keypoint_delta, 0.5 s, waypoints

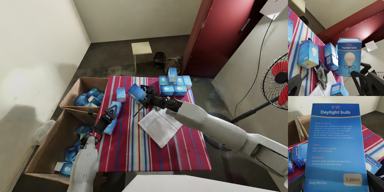R -9 608 387, -78 36 52, 56 2 83, 65. L -184 600 296, 42 9 90, 47 -87 -13, 89. Base. Head 0 57. Camera 830, 0 84 55, 100 0 0

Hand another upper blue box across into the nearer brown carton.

R480497491497494489482492488 L521497503508481489514491503 B500500500 E500500
